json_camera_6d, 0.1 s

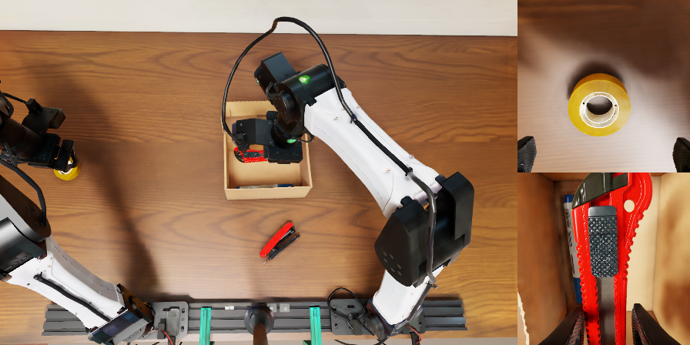R 30 -41 706, -19 34 92, -5 -94 34, 27. L -465 -29 753, 0 28 96, 99 13 -4, 84. Camera 788, 3 -33 -94
{"right": {"position": [0.030, -0.041, 0.706], "rotation": [-0.980, -0.019, -0.199, -0.050, -0.940, 0.337], "gripper": 0.027}, "left": {"position": [-0.465, -0.029, 0.753], "rotation": [0.139, -0.951, 0.275, 0.990, 0.134, -0.035], "gripper": 0.084}}

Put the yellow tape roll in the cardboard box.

{"right": {"position": [0.030, -0.037, 0.714], "rotation": [-0.980, -0.021, -0.200, -0.047, -0.942, 0.332], "gripper": 0.000}, "left": {"position": [-0.465, -0.024, 0.762], "rotation": [0.138, -0.950, 0.279, 0.990, 0.132, -0.040], "gripper": 0.084}}
